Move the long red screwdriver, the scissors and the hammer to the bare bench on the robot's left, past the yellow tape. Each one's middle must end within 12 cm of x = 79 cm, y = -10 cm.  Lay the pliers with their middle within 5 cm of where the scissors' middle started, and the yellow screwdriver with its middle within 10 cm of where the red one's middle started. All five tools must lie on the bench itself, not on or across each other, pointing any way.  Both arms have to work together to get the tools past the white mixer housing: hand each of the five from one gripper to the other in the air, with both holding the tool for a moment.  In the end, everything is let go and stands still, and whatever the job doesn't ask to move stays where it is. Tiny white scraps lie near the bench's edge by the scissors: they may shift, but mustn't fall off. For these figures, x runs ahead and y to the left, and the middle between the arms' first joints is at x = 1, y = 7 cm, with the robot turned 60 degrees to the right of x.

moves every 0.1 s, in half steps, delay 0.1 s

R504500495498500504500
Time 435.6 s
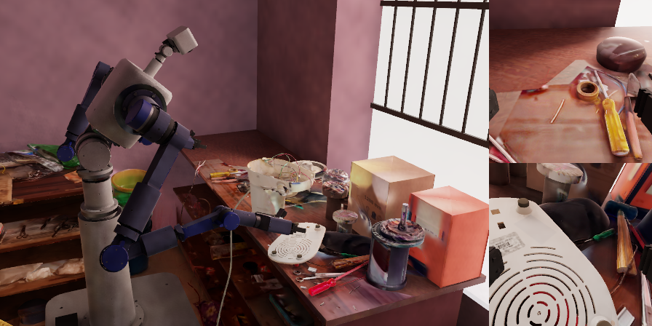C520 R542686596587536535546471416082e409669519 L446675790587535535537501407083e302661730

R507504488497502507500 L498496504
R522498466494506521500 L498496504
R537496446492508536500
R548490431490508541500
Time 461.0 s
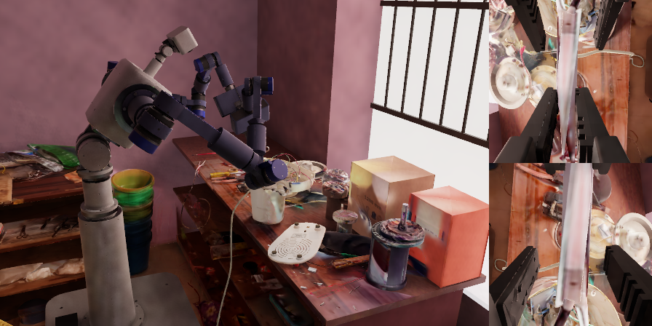C520 R504633692507579560587466536039e509637587 L499626701540590484412533467010e443612777

hold
R503498493
R505496487
R516492461500504500500 L497500507498498499491
R525486439501508503500 L493502517
R545488417506518507500 L480504548491496501491
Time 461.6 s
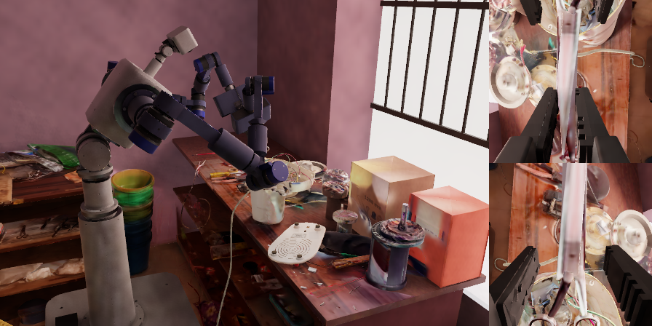C520 R506630685507579561588466533039e509638581 L498626702541590483412534466010e440614781

R560490401511528511500 L469504576484492502491
R572496393513536512500 L462508599482488501491
R577498391512542513500 L456510614480484501491
R577498389514542514500 L455530622478472500491
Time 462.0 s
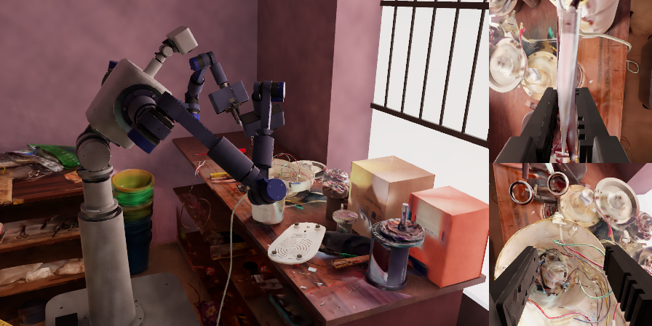C520 R521628662517574565596473506039e509643563 L490627722542587475415528455010e427625794

R577498389514542514500 L456546625477462497491e380592568
R577498389514542514500 L459562617481456494491e368596550
R577498389514542514500 L464574610483450493491
R576504393512542513500 L465580607483448493491
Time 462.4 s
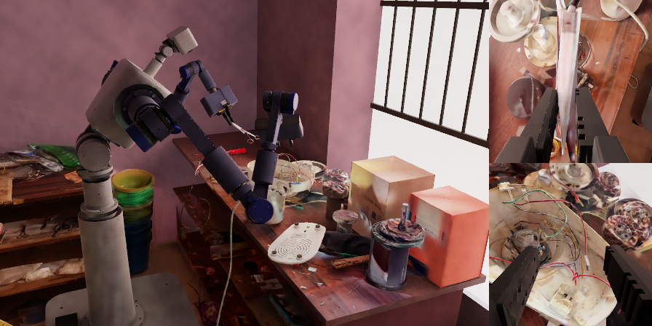C520 R538627638530570565595486472039e504648543 L482639748555581478437522426010e401642806

R573512394511542511500 L463578606483446493491
R569534400506542507500 L462580605483446493491
R564554405502540505500 L463580606483448493491
R558570411501540503500 L462582605483448493491
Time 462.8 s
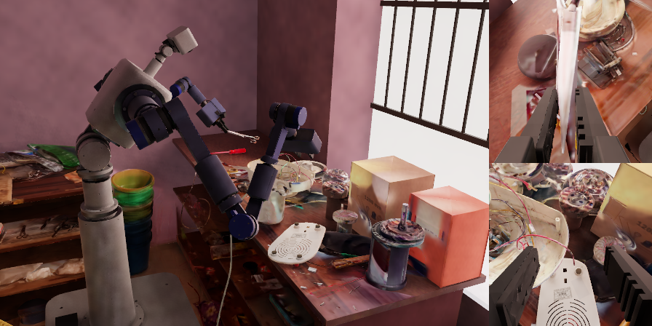C520 R553634617545568558582493443039e494653529 L475655771566574493474514404010e369655808

R556582415498542499500 L460582605483446495491
R554588416496542498500 L463582602484450496491e386530451
R554588416498540499500 L467582597487456495491e402528443
R544596423503540499500 L474586585493464497491
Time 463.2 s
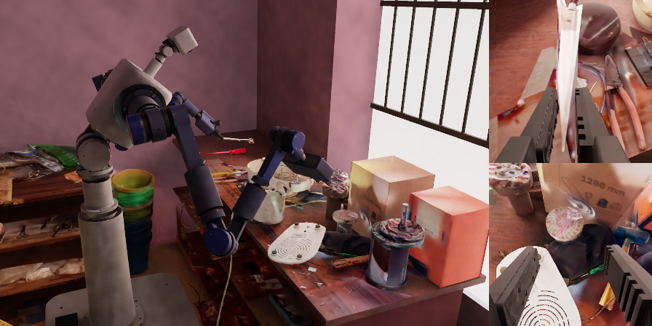C520 R566651598562568539560491421039e478662523 L468671794570571510512502401010e344661800

R537602431503540497500 L480586576496472498491
R525612439509538495500 L487584570498476499491
R519618443512538492500 L488586566499480502491
R513606451511534494500 L494586556499484502491
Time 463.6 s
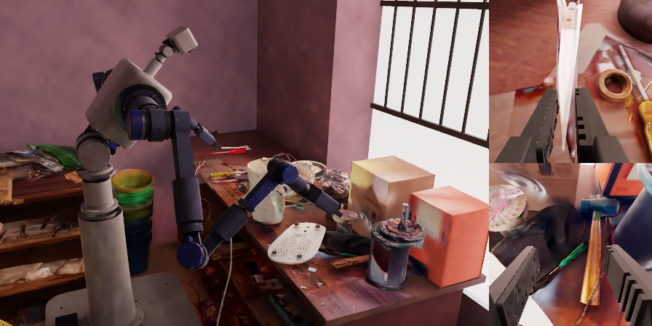C520 R574674584575562523533495406039e459671525 L465690810567571523531501405010e334665792

R509590461510528496500 L498582547500486500491
R505560476505518498500 L502570527498492499491
R500532489503508499500 L506560511
R502510496 L505544504
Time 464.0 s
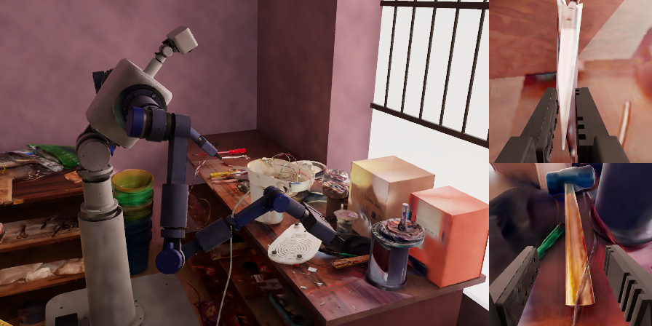C520 R576687578579559515519500402039e446677531 L466705817566571526537500407010e332667787

L502532501
L503518499
L501508498
hold
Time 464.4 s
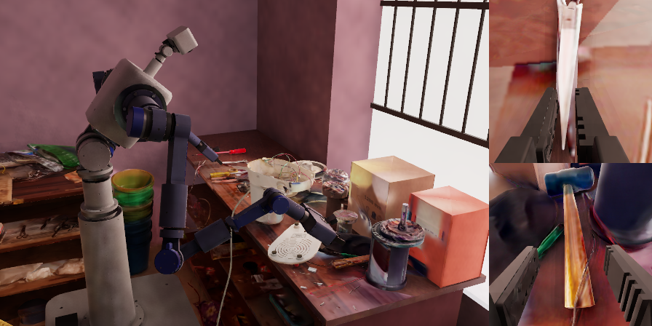C520 R575688578579559515519500402039e445677531 L466710817566571527538500407010e332668786

hold
hold
hold
R504504500 L500500500500500500523
R508508501 L500500500500500500523
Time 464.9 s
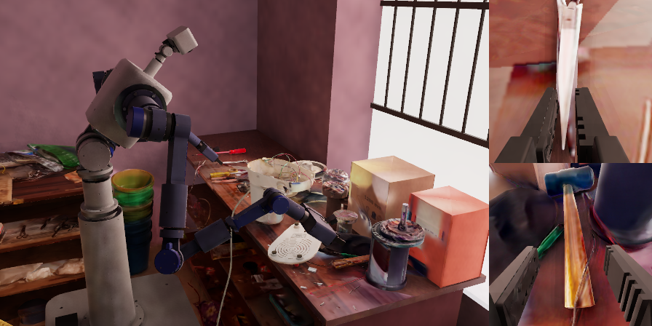C520 R576688578579560515518500402039e446677532 L466710817566571526538500407018e332668786

R529524503500496500500 L500500500500500500514
R548538504500494500500 L500498500
R552544506500494500500 L498486499
R553548507500494500500 L494476498
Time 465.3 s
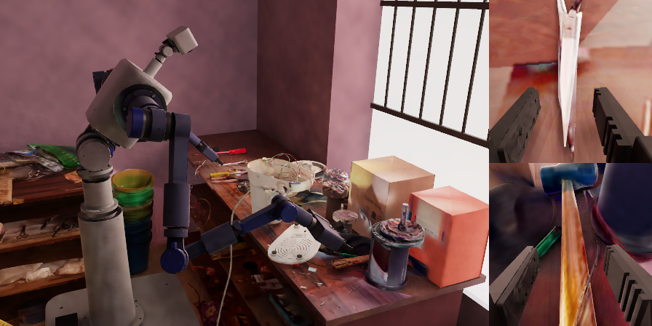C520 R584696579578560517522500402039e450676532 L466709817566571526537500407032e332667786

R539546505 L487448495
R524542503500498500500 L481422492
R514538503 L479410494
R510532502 L477408493
